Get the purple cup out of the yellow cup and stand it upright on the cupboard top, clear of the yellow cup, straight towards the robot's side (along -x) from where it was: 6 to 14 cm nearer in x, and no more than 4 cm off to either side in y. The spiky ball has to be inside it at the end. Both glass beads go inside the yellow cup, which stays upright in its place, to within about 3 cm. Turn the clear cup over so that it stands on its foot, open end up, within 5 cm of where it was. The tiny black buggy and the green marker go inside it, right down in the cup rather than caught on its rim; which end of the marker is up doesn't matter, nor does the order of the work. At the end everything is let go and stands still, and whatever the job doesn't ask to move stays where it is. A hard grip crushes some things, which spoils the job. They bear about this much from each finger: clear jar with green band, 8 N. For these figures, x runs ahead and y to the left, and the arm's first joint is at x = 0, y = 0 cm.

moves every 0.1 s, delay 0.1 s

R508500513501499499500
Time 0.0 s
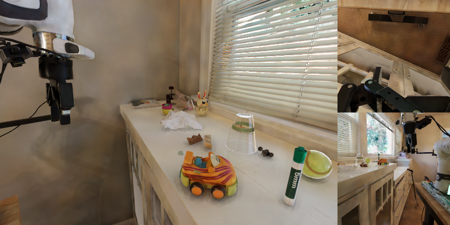C517 R430537354496599485427507568088e361449270

R516500526502499499500
R517500528
R522499535502498499500
R525499541502498499500
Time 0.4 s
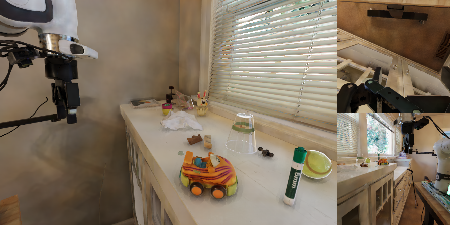C517 R433538359497599487427506568088e363447273

R528498546503498498500
R522498536
R524499536502499499500
R526498539502499498500
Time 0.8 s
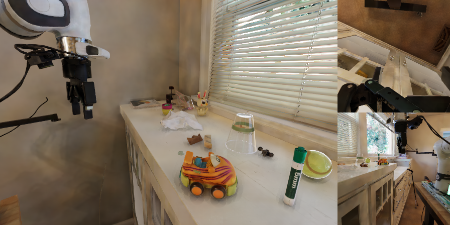C517 R439538369498600491426505567088e370443281

R530498544503498498500
R524498534
R526499535501499498500
R528499538502498498500
